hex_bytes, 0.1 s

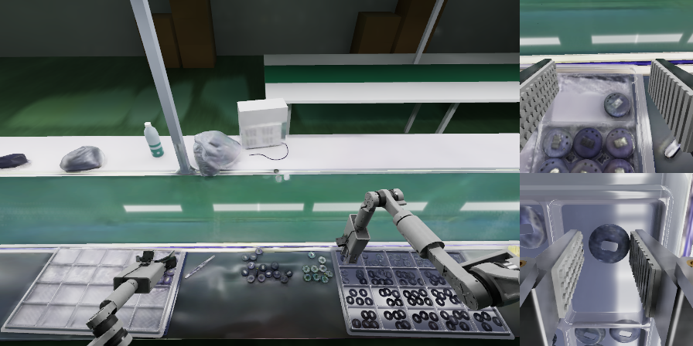R 315 857 467, 0 100 0, 2 0 100, 31. L -335 777 434, 2 61 79, 100 0 -3, 59. Base. Camera 875, 0 68 74, 100 0 0

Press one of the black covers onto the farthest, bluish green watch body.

7FE7F381180080080096A8008008008008008003C2800800800
